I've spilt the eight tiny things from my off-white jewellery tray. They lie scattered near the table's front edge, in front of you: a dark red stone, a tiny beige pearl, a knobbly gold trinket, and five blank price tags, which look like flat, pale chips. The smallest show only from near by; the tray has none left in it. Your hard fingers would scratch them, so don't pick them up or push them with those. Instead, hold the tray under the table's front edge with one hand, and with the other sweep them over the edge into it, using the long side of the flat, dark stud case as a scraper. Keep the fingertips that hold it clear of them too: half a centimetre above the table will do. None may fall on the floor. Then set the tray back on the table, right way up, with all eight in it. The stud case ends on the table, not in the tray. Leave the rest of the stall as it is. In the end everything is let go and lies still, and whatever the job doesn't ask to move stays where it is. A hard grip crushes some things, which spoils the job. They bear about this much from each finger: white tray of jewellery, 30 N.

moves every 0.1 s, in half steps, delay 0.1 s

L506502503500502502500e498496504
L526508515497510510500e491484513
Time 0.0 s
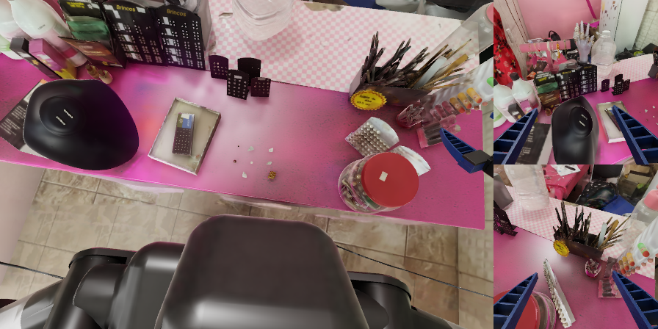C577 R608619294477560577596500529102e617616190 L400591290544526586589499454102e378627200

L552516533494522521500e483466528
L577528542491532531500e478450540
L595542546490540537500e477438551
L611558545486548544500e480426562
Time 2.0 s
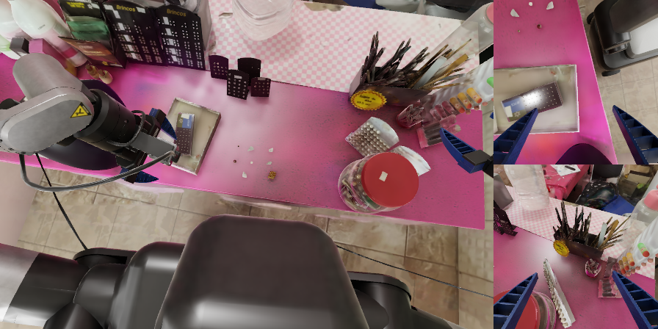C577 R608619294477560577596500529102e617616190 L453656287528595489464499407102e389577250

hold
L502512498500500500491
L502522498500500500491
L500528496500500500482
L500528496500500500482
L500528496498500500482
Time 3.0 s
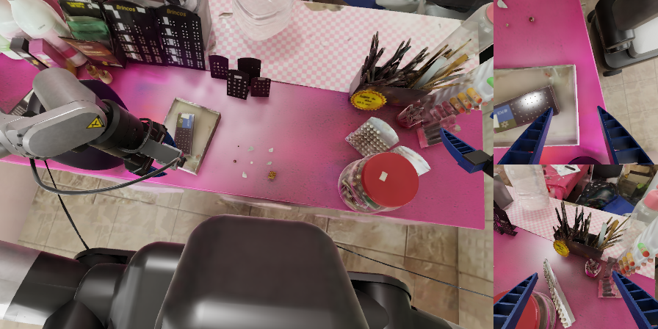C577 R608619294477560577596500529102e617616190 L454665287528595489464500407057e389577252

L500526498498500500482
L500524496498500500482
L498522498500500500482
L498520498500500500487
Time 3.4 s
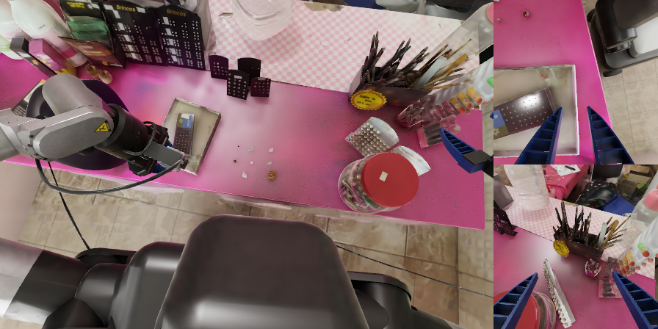C577 R608619294477560577596500529102e617616190 L454671287528595489464500407027e390578253

L500518498500500500493
L500510498500502500485
L500504498500502500486
L500502500500500500489
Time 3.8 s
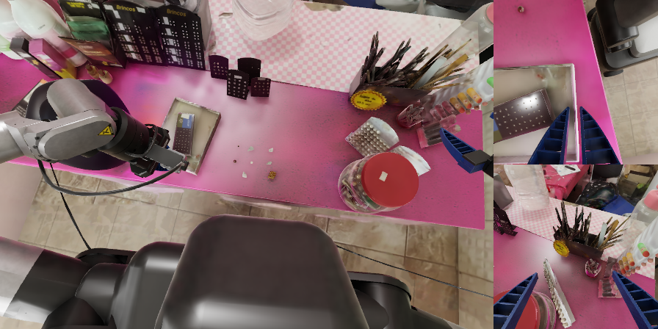C577 R608619294477560577596500529102e617616190 L454673287528595489463500407010e390578254

L500502500500500500494
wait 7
L500494500
L500486500
L502478500
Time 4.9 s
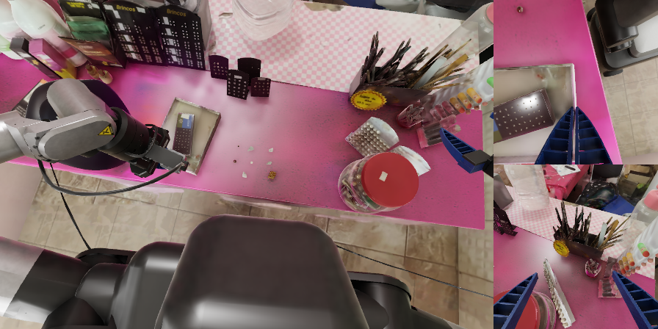C577 R608619294477560577596500529102e617616190 L454672286528595488463499407003e390578254

L504476502
L506472501
L508470499
L506478501
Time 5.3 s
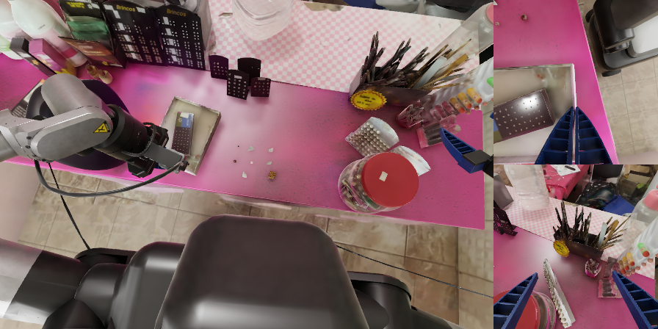C577 R608619294477560577596500529102e617616190 L454668286527595488463499407003e390577252

L506478499
L506472497
L506476501
L504488504
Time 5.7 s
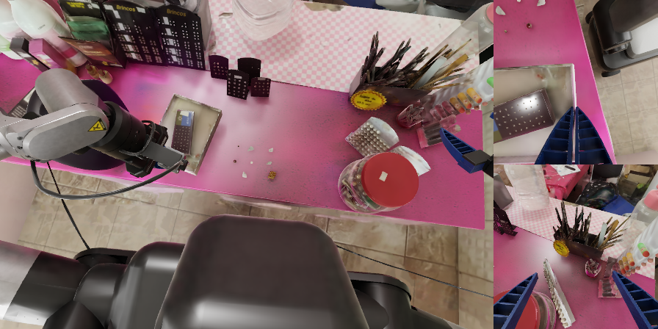C577 R608619294477560577596500529102e617616190 L456663285528595488463499407003e390577251

L502496502
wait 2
Le502498502
L502496502500508502498e507494505
L506498499502520502498e515490512
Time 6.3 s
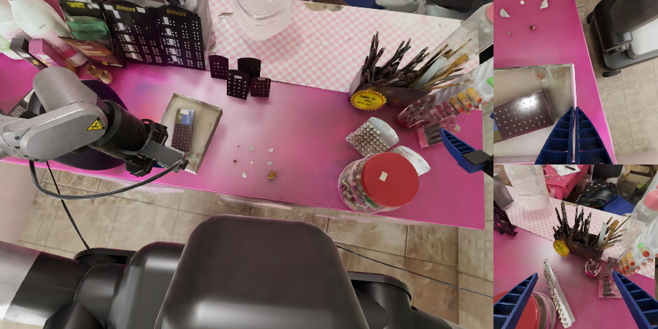C577 R608619294477560577596500529102e617616190 L456662285527595488462500408003e390576251

L508498499502528504498e522486518
L510498499502534504498e529482523
L512498501502542504498e535480527
L514498499503548506498e541478528
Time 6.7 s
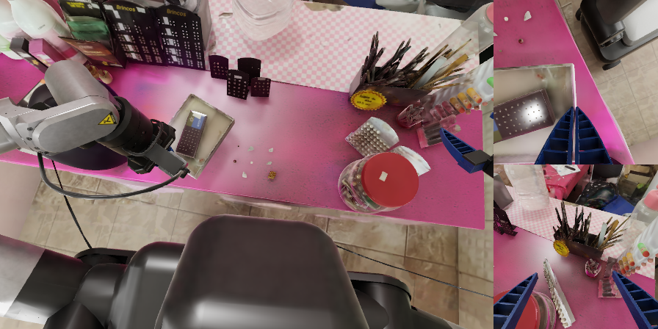C577 R608619294477560577596500529102e617616190 L458662285522596484442500419003e395573255

L518498496503552506498e545478529
L520498496500554504498e549478529
L522500496498554502498e553480529
L523500494498554502498e553482529
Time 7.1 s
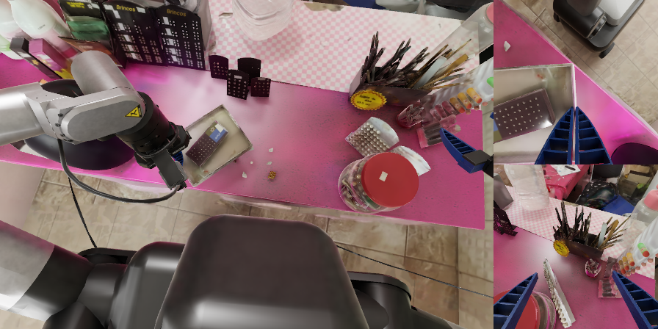C577 R608619294477560577596500529102e617616190 L461662284512597479415499448003e404569261

L523500492498554502498e555484526
L525502491496554500498e555488524
L523502492496550500498e552490521
L521504490496544498498e546492517
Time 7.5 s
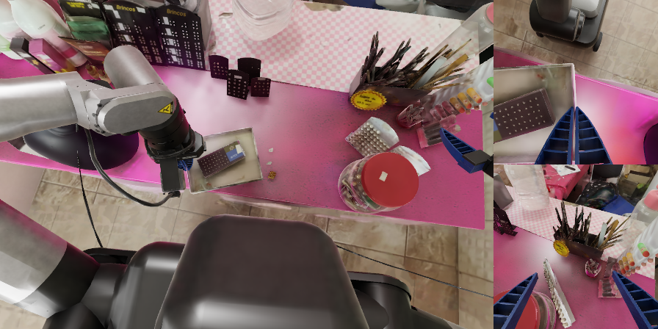C577 R608619294477560577596500529102e617616190 L466662282502596474401498486003e415566266

L519504490494538499498e542494514
L517502492496530500498e535496512
L512502495498522500498e525498509
L508500497498514500498e515500505
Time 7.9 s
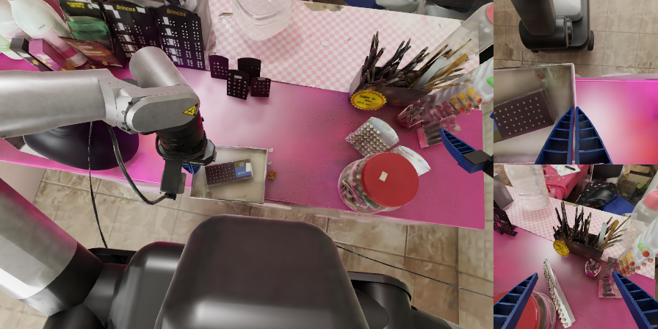C577 R608619294477560577596500529102e617616190 L469663280496596471401499512003e423565269

Le506500503
hold
hold
hold
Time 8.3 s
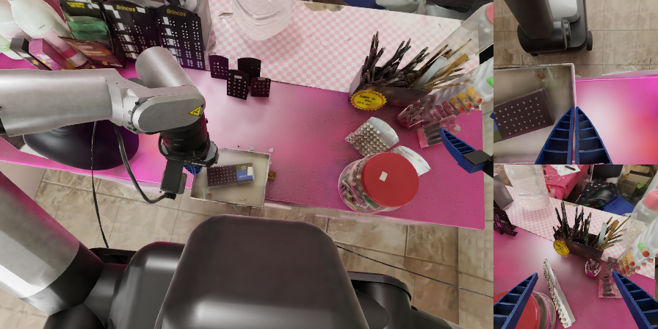C577 R608619294477560577596500529102e617615190 L470663280494595471401499516003e425565270

hold
R494498503500498498500e500496502
R477492510501490494500e505484510
R450484521501480490500e508466519
R425482530500470484500e511448529
R401482534500462480500e510434539
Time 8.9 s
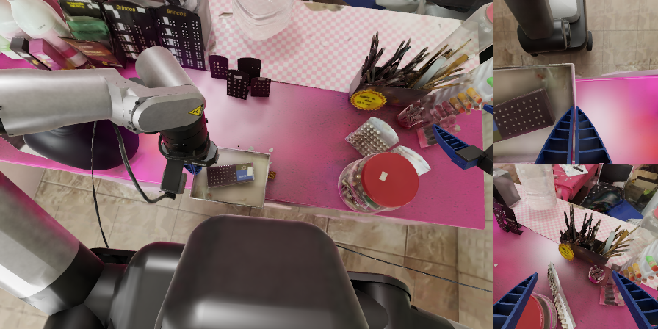C577 R601616297473560575592495538102e618611193 L470663280494595471401499516003e425565270

R381488533498456478500e507424550
R362496528498450476500e502416558
R347510522496446476500e493412567
R338526509492444479500e484410576
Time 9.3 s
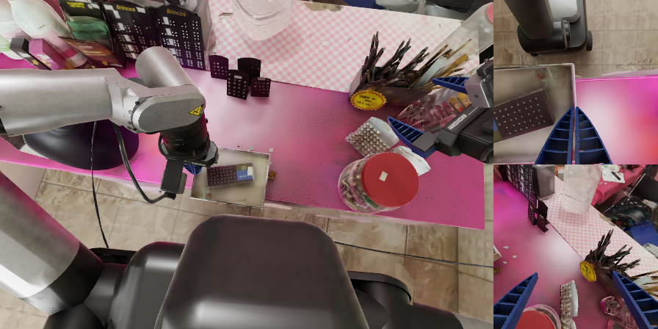C577 R575613304459565563573482566102e619595204 L470663280494595471401499516003e425565270

R335540495490444481500e474410581
R337554481488444483500e463416586
R344566466484446486500e453422591
R357574455482450486500e443430590
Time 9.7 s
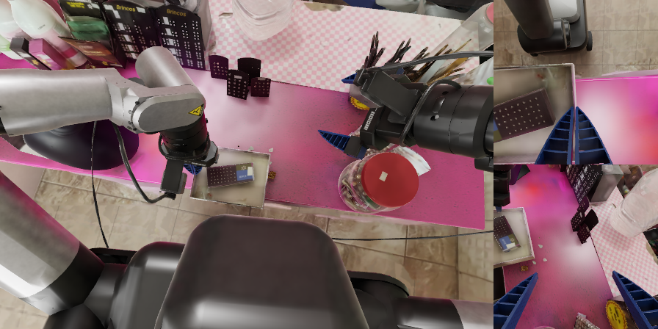C577 R541621303446574539538480590102e613578220 L470663280494595471401499516003e425565270

R370578447485454488500e437440587
R385582440483460490500e432452581
R403582436481466490500e431462576
R421576436483470492500e435472567
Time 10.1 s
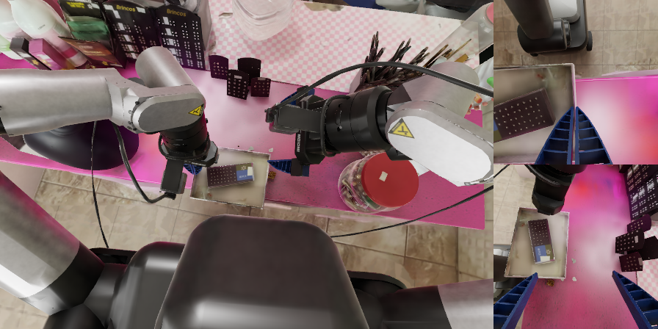C577 R514636292443581513506489599102e600566237 L470663280494595471401499516003e425565270

R437568440485476493500e440480557
R455556450487482493500e450488543
R470542463489486495500e461494532
R483526476494492499500e478496518
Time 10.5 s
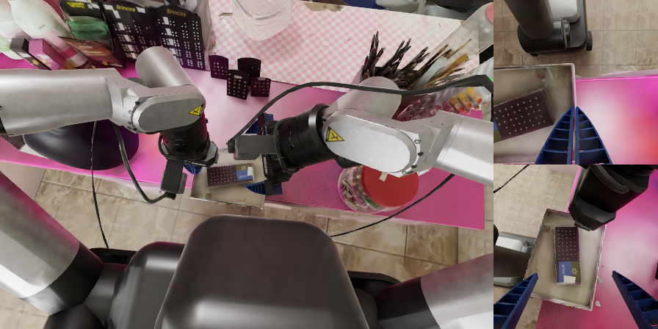C577 R501649280446584495488499599102e589562248 L470663280494595471401499516003e425565270

R495512490e493498507
R500504496
hold
hold
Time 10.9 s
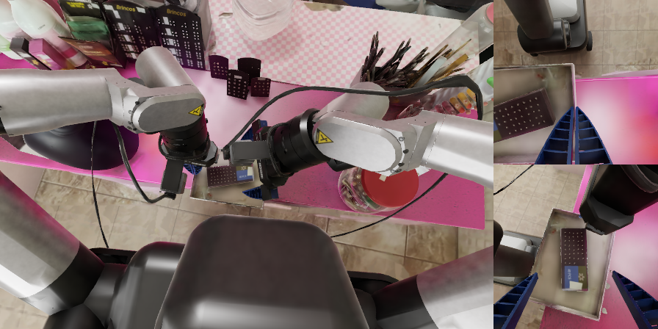C577 R501650279447584494488500599102e587562250 L470663280494595471401499516003e425565270

hold
R496510498500500500493
R492520497500500500493
R493528495498500498486
R493528495498498498486
R496528496500498498486
